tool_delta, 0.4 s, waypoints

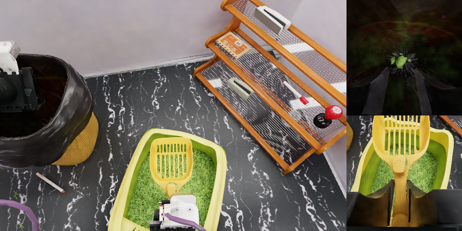R -4 536 48, -3 39 92, 100 2 3, 23. L -380 504 306, -1 74 67, 100 -1 3, 49. Camera 743, -1 89 45, 100 1 0

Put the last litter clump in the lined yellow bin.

R500503500499500498477 L567513404496529504501
